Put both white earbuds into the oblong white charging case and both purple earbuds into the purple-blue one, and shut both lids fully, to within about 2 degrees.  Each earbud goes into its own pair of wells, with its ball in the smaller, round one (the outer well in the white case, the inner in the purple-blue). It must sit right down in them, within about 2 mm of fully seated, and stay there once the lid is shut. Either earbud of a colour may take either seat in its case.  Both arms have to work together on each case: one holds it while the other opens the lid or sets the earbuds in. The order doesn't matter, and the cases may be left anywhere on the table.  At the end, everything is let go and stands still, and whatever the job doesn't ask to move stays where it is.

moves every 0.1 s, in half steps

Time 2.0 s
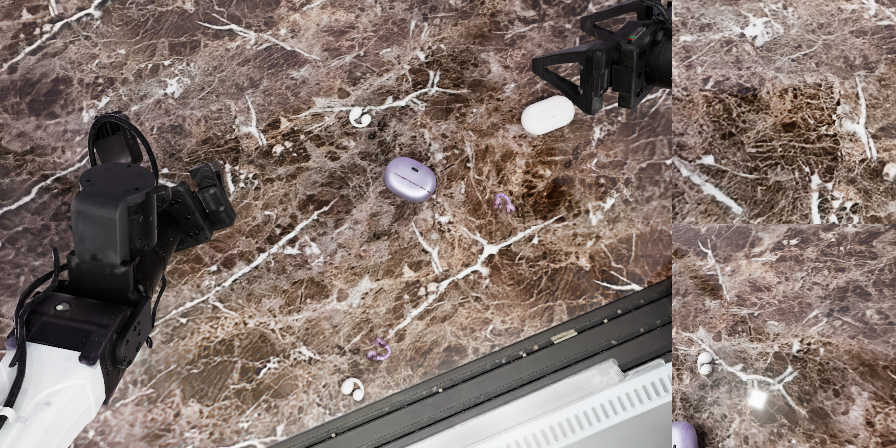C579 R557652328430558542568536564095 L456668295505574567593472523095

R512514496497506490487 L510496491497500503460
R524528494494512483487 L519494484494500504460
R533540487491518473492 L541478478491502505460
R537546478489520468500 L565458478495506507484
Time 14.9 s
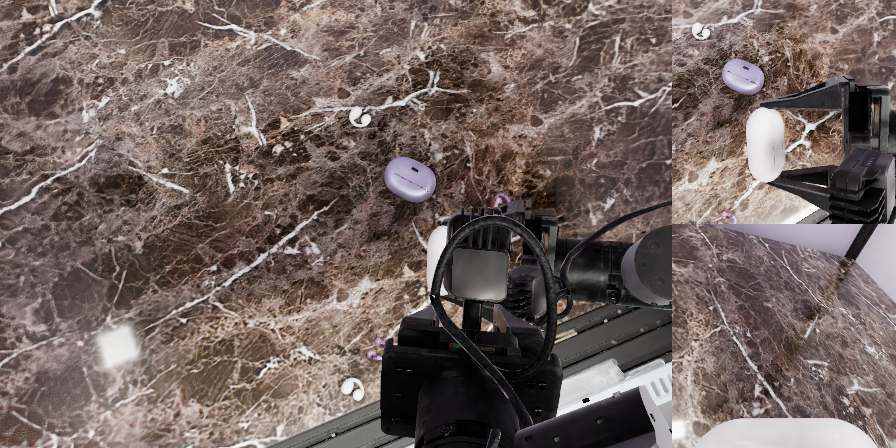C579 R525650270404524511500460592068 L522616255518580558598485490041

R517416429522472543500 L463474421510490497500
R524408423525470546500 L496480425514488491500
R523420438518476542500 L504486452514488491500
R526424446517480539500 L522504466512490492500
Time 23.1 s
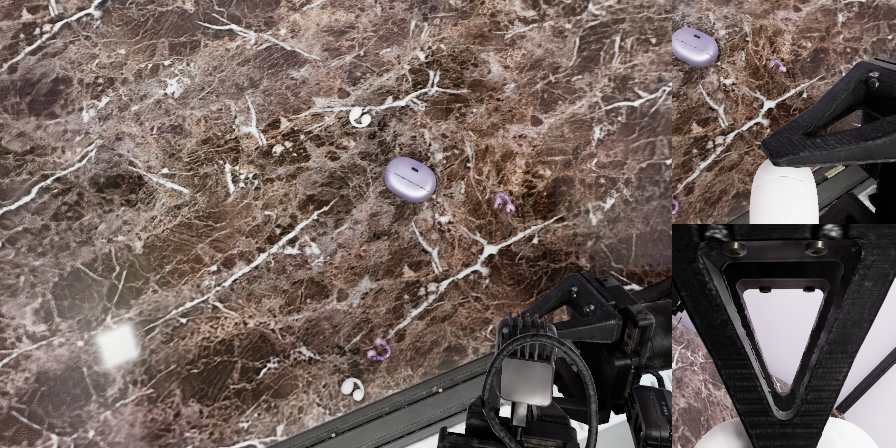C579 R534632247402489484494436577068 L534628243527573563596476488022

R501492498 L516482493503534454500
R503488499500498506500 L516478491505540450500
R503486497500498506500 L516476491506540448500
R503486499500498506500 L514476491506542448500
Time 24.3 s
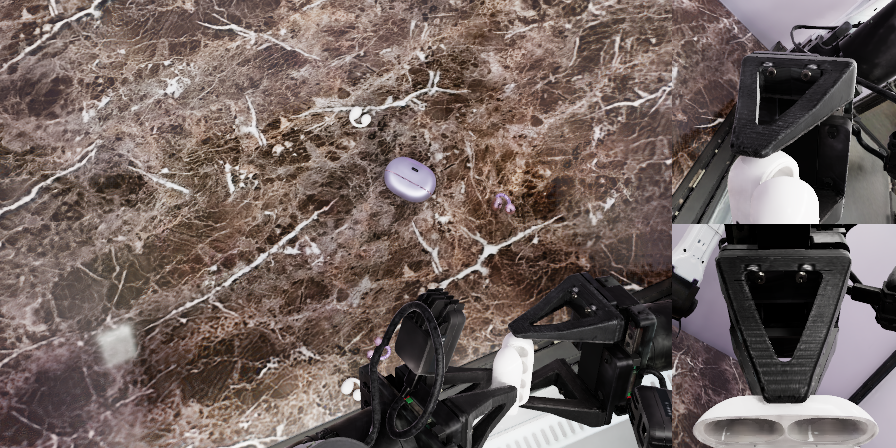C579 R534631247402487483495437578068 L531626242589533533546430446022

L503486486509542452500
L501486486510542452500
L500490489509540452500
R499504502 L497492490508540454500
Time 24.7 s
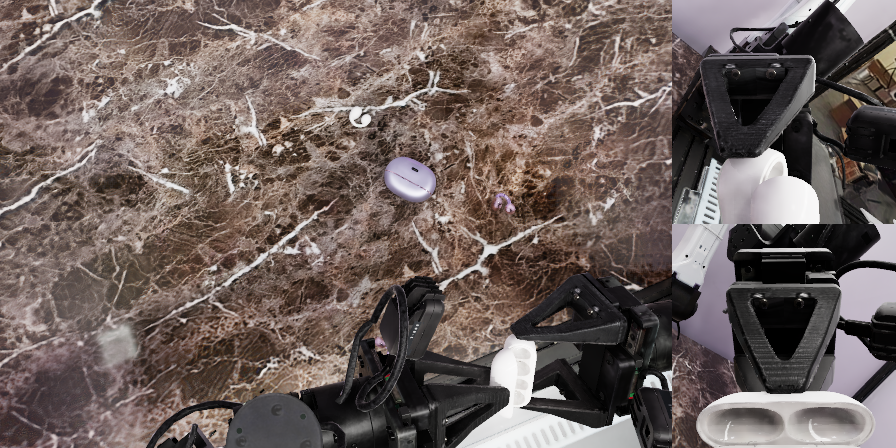C579 R534630247403486482495436577068 L530626242598512517520424438022

R499504502 L497494490508538454500
R499504502 L497494492510536454500
L495494491507532460500
L496492490508528464500
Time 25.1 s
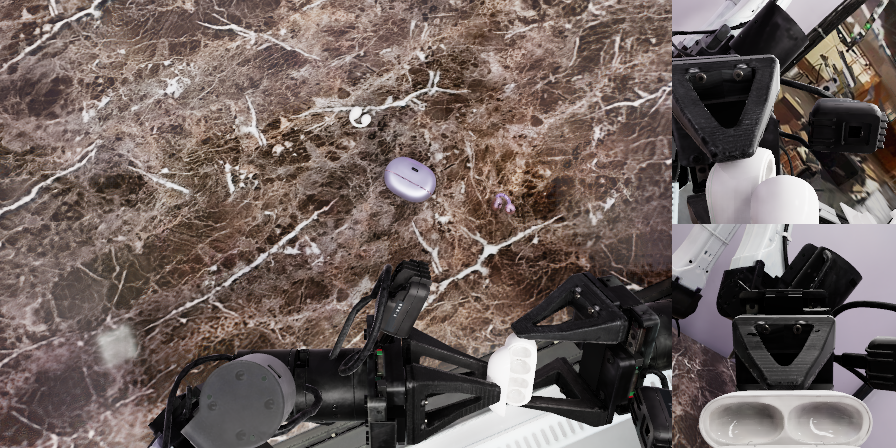C579 R534631247403486482495436577068 L529627243600492500494424435022

L495494491504518474500
L497496492503510482500
R497504501 L494502493499504491519
R497506503 L493510497497500497519
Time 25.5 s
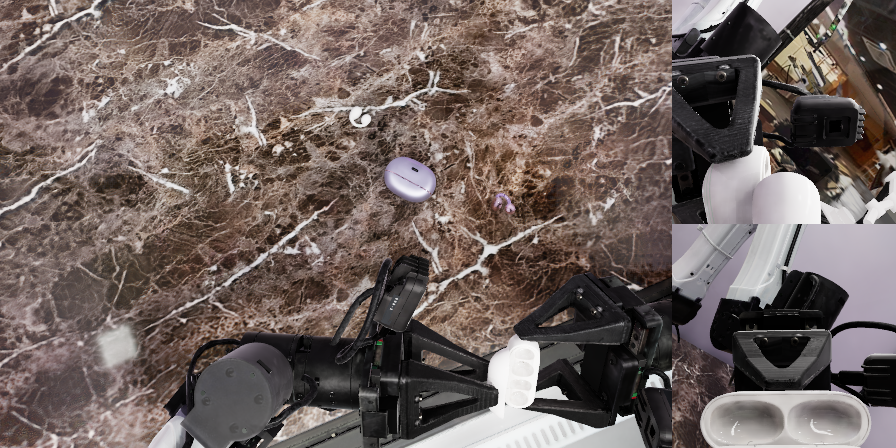C579 R535629246403484482496436577068 L529626243599484494484426435032

R497508503 L481512499496500500514
R495516502501502492500 L473512498
R495520502504502491500 L470510494498502499500
R495520502504502491500 L473504487
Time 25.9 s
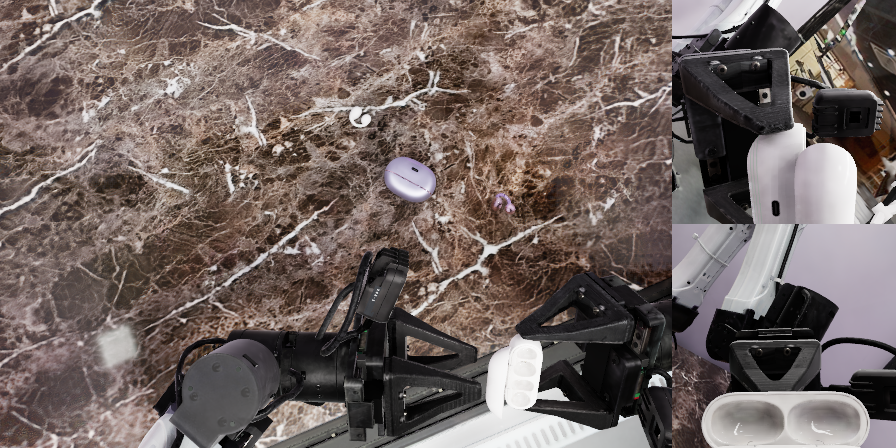C579 R535629246403483482496437578068 L526629245599485497487424436040

R497520503504502491500 L476498484501506496500
R499514504502502494500 L476494484501506496500
R499508502 L476494484501506496500
L479494483501506496500
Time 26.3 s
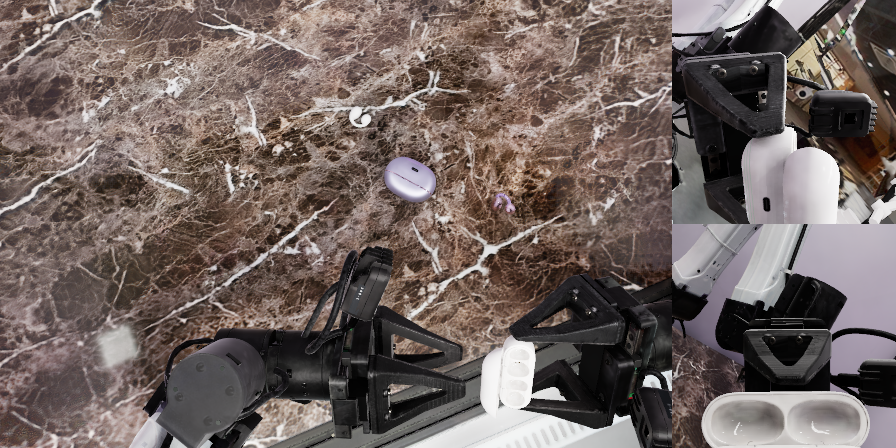C579 R534631246403487481494437577068 L523630245599485497487424436040

L485492483501506496500
L491492486499504497500
L494492487
L494492487
L494492487
L494492487
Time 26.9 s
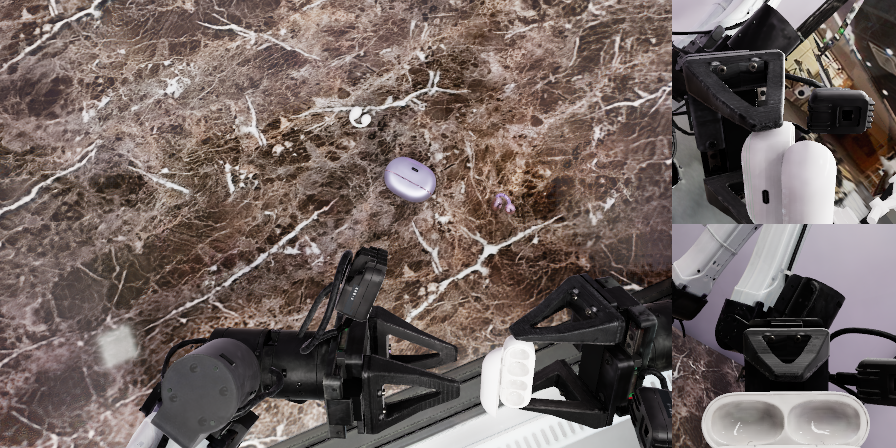C579 R534631246403487482494437577068 L522630245599485496486424437040

L494492487
L494492487
L496490490
L497492492
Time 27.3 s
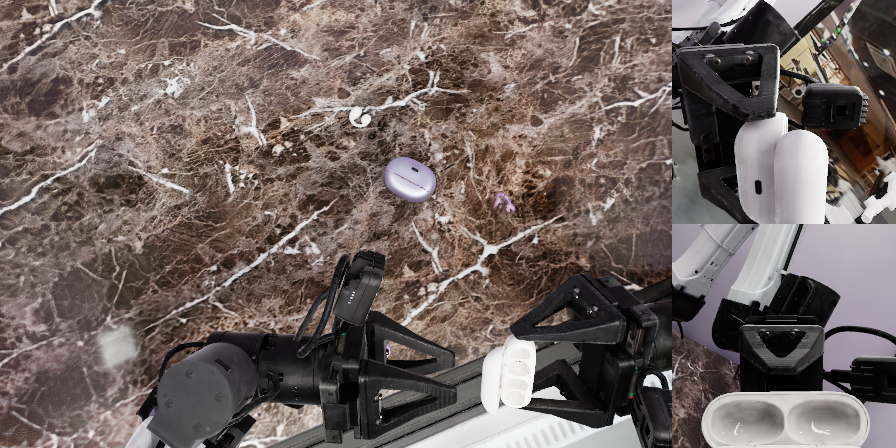C579 R534630246403486482495437577068 L522629244599485495485423437040

L500496496
hold
hold
hold
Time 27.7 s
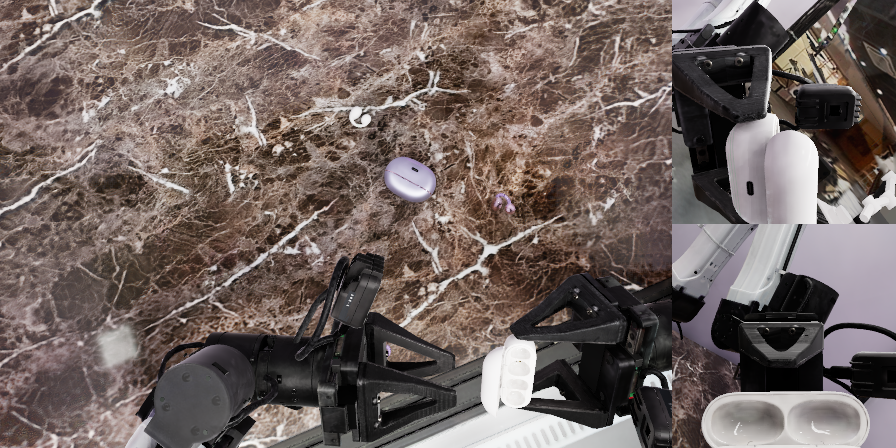C579 R534630246403486482495437578068 L521629243599484495484424437040

R495512496500492494500 L497510507495494502495
R490520492497482490500 L492516514487486506495
R475544503494476478500 L483530521479476509491
R462566513492470467500 L474540533471466512491
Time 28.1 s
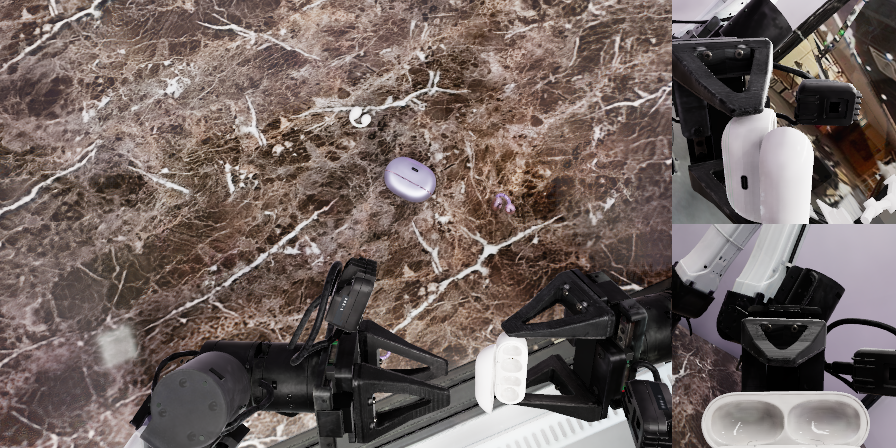C579 R532634248403490478489437577068 L520631243599486499488421440031

R466558510491474468500 L477536536476468512491
R465558507487470467500 L475544540473464515494
R463558507486468466500 L471548540471462514500
R465554507485470468500 L471546534473466515500
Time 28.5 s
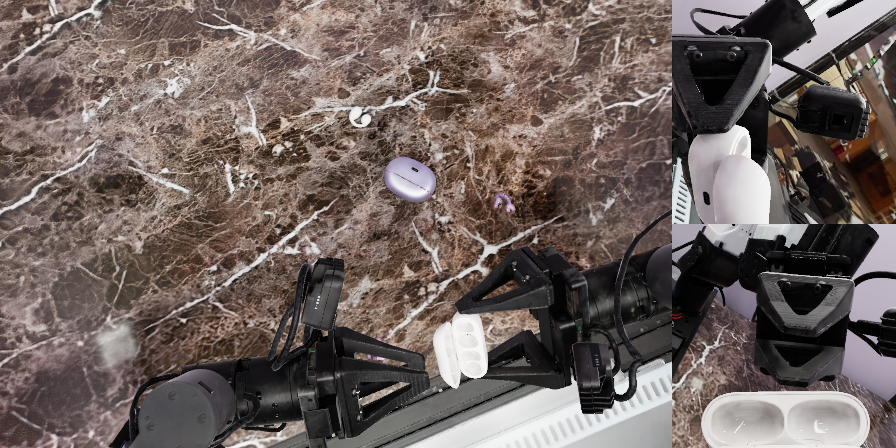C579 R526643253404503471474443578068 L516635245599492513500415448024

R463560517484472465500 L470548533473464515500
R466562514483470463500 L469550535470464516500
R469558513484472465500 L470550531471466514500
R468562522484474464500 L468554532470464516500
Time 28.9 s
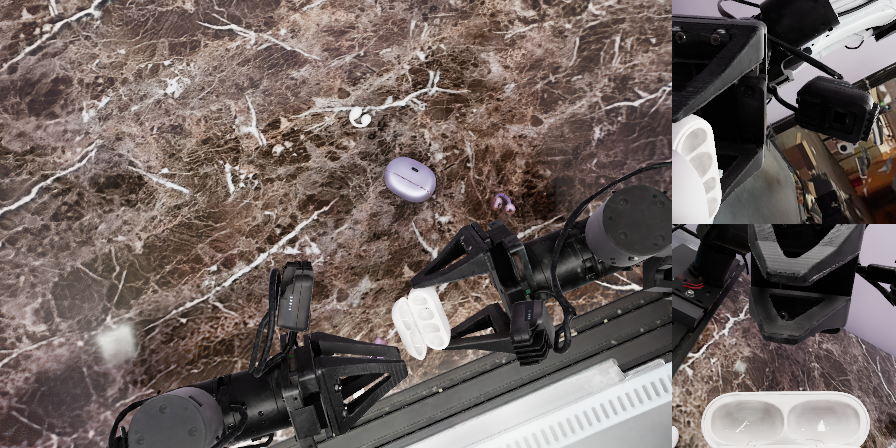C579 R519651258408515463460452578068 L512639247596499527511410458024

R468566520483472461500 L466556532470464516500
R472562517484474464500 L467554528473466515500
R470566522483474461500 L465554527470466516500
R474570522484472459500 L464558526467464517500
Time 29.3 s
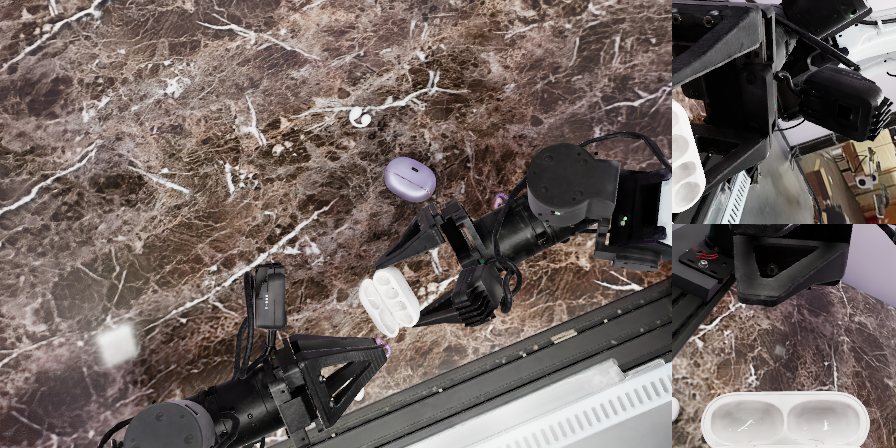C579 R513659264415526455448463577068 L507644249591507540521407470024

R477562519484474464500 L467554523470468516500
R478566523483474461500 L463558522470466516500
R480570522482472458500 L462564524467464517500
R484562517483474461500 L467560519470468516500
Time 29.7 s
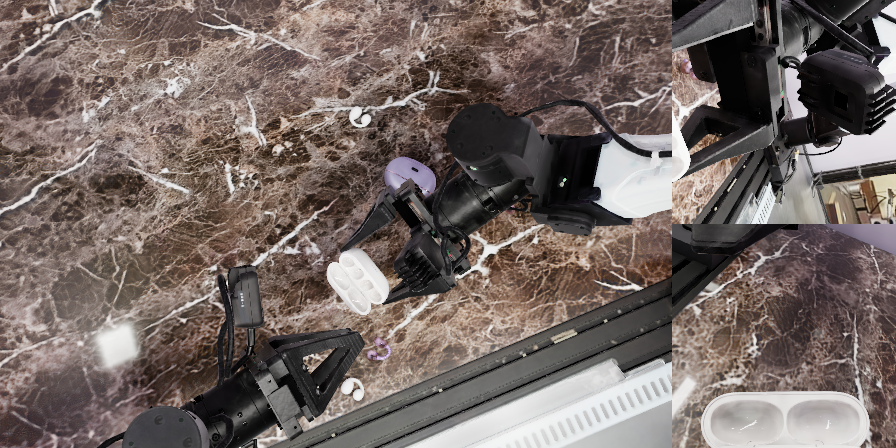C579 R505668270423536447437475574068 L502649252584517552529406484024

R486564520481474460500 L465558518469466518500
R491568518478472457500 L462560515469466518500
R495558513479474461500 L467556513472470517500
R499562513479476461500 L462558513469466518500
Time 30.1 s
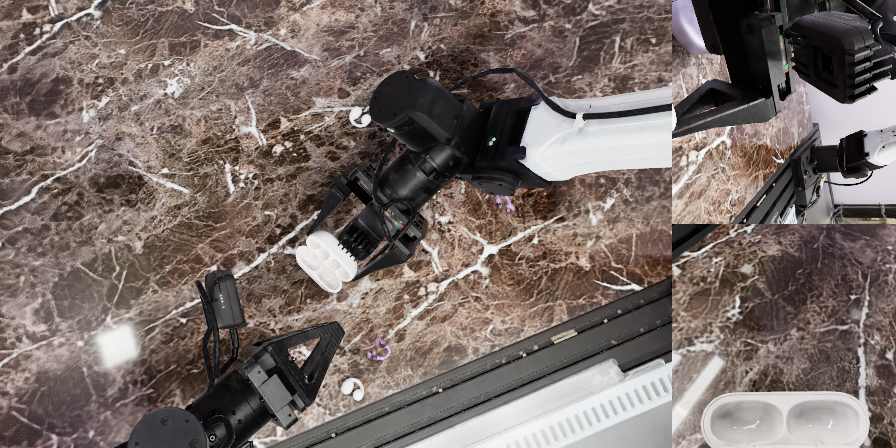C579 R497677276433544440429486569068 L498654254574528561535406500024

R510566508479478461500 L460560514467464517500
R505558504481480473500 L455560516465460518500
R505552504485486483500 L453556520465456518500
R517532496485490490500 L452554522467456519500
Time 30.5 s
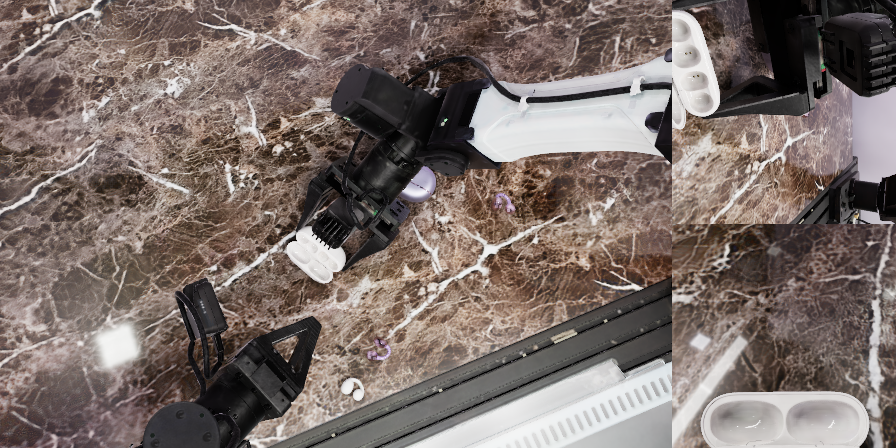C579 R495687279441549436424495565068 L492663255561543567540411521024

R518510492485492494500 L459542522469458518500
R514500491487494495500 L463534522474464516500
R514500491488494493500 L469532518477468514500
R514500491488494493500 L474530516478474513500
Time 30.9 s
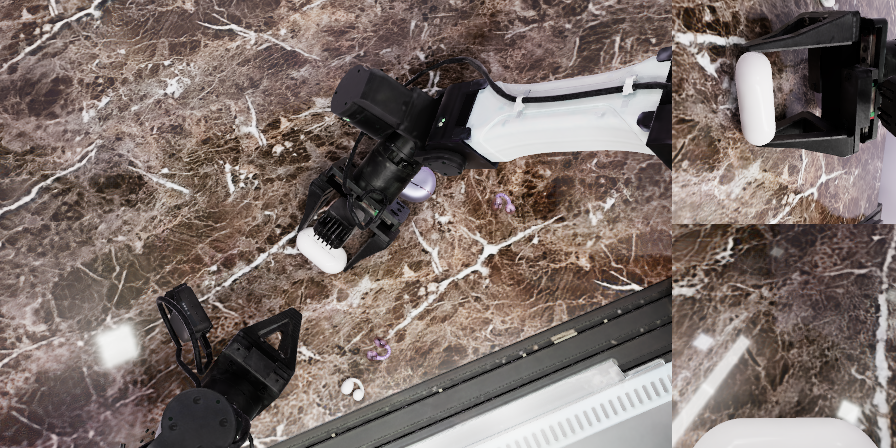C579 R495687279442549435424494565068 L487667258548554569540416537024

R516500491488494493500 L477526514480476512500
R516502491486494492500 L484518513485480511500
R516502491486494492500 L483516515487482510500
R516500491488496493500 L484516513487482510500
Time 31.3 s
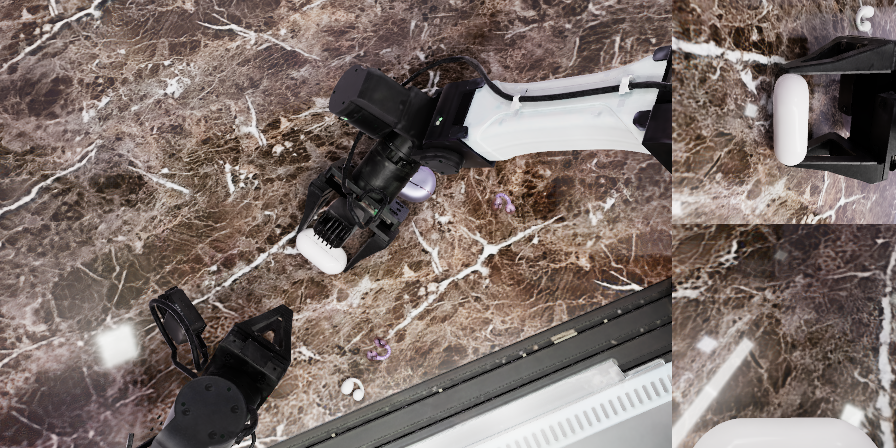C579 R495688278443548434423496564068 L484670258541560569539421547024

R516502493490498492500 L493508512493488508500
R513500494494498493500 L499500514496492505500
R509500495495500496500 L502496512499496504500
R505500498 L502494512
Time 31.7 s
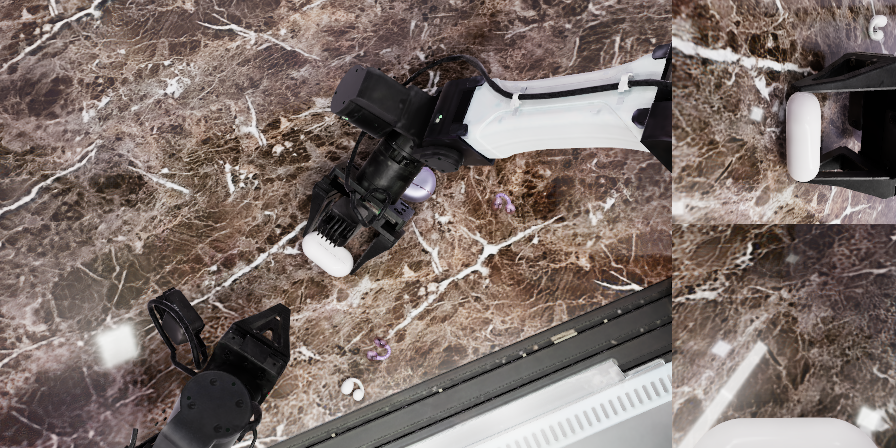C579 R497688278445547431422501563068 L484671259539562568538422549024

L502494512
L502496512
L503496510
L503496510
L501496509
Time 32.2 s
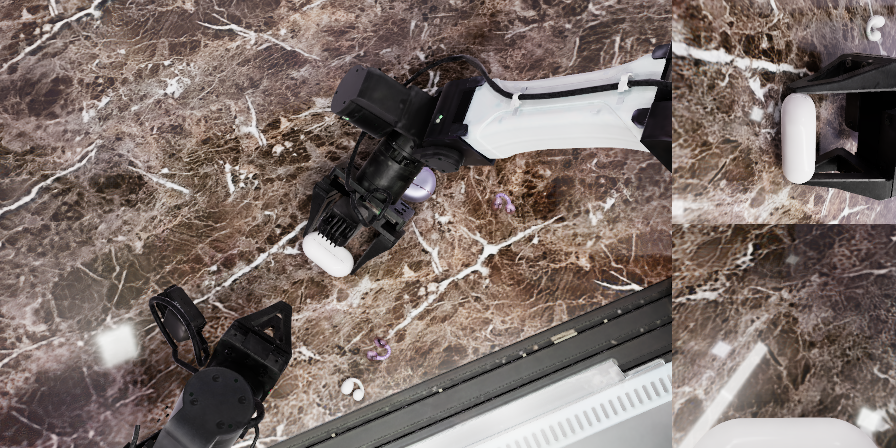C579 R497688278445547431422500563068 L484670260538562568538422550024

L498500506
L497502501
L496504499
hold
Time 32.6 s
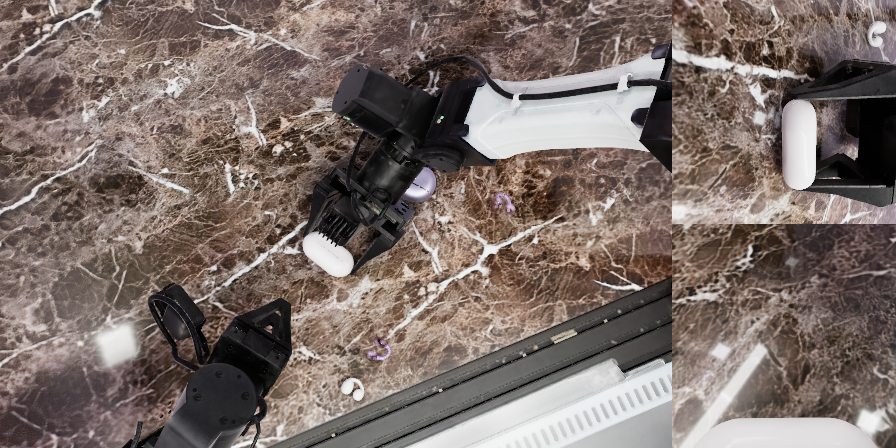C579 R497688278444546431422501563068 L484671260536563569539423550024

hold
hold
hold
R497498501500500500515
R496496500499500502515
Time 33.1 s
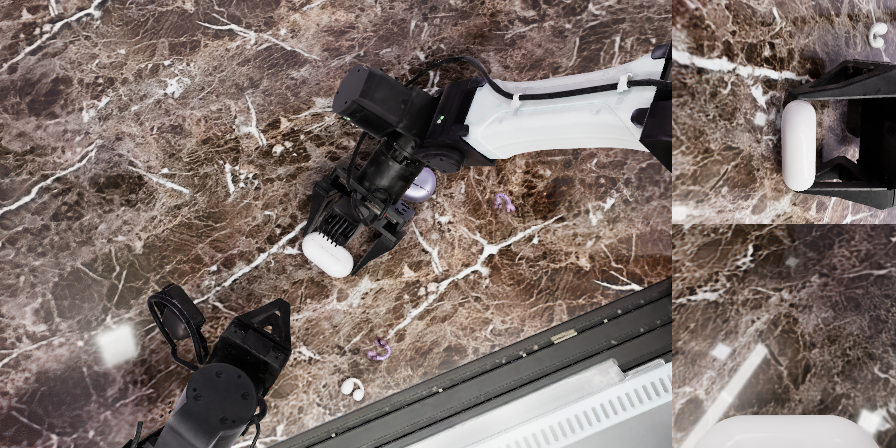C579 R497688278444546431422501563077 L484671260536563569539423550024

R499496502499500502512
R503496503500500500500
R517484511499498497500
R530468521498498495500
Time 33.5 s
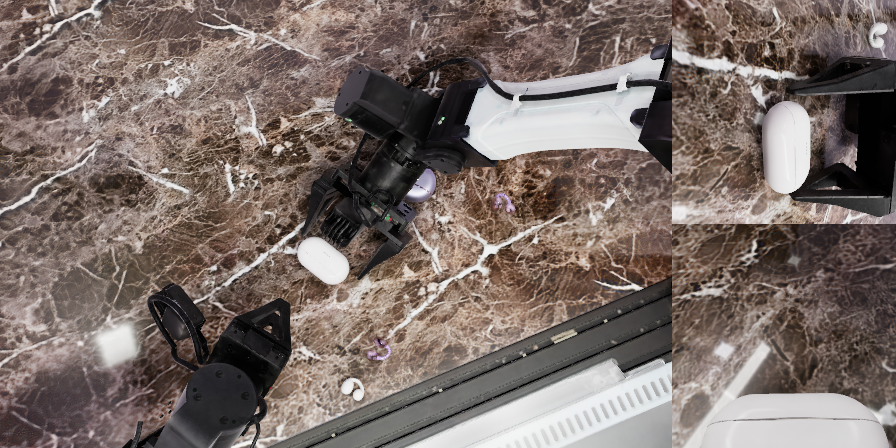C579 R498688278445547431422502563082 L484671260536563569539423550024

R541450542500498494500
R546434557506498496500
R537436564519492495495
R524440564533488494495
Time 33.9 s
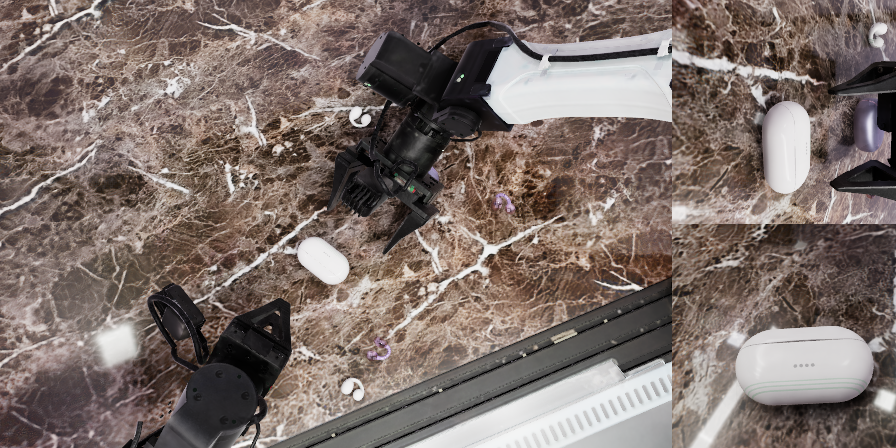C579 R505684286448552432423507564080 L484671260536563569539423550024

R512452561545484490491
R517468559552482484491
R524476559556482479491
R524482564556482477491
